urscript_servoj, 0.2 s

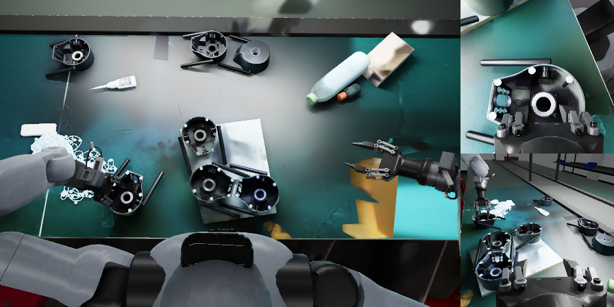R joints -146 21 110 102 62 2 -77, 335 -350 274, 39 82 -42, 92 -39 8, 60. L joints 88 35 -9 -115 -31 -15 33, 258 334 40, -10 -34 -94, -97 26 0, 52. Camera 43 -13 1156, 31 0 -95, 1 -100 1
servoj([-2.5438, 0.3610, 1.9246, 1.7822, 1.0809, 0.0336, -1.3366]) # right
rq_move(85) # right
servoj([1.5286, 0.6080, -0.1543, -2.0038, -0.5483, -0.2665, 0.5712]) # left
rq_move(107) # left

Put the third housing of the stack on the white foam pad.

rq_move(83) # right
servoj([1.5530, 0.5960, -0.1718, -2.0044, -0.5394, -0.2542, 0.5619]) # left
rq_move(106) # left
